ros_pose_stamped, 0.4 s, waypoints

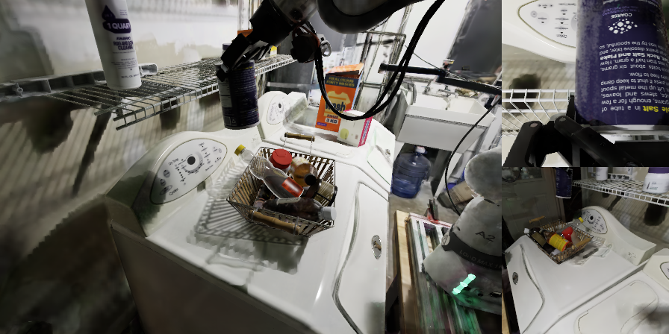R 623 138 365, 65 -1 -76, 0 100 -1, 84. Camera 345 629 467, 34 -79 -51, -90 -43 6
pose: {position: {x: 0.6231, y: 0.1379, z: 0.3648}, orientation: {x: -0.003, y: 0.937, z: -0.006, w: 0.348}}
gripper: {position: 0.0838}

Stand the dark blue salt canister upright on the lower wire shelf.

pose: {position: {x: 0.6387, y: 0.1167, z: 0.4555}, orientation: {x: 0.073, y: 0.898, z: -0.032, w: 0.433}}
gripper: {position: 0.0441}
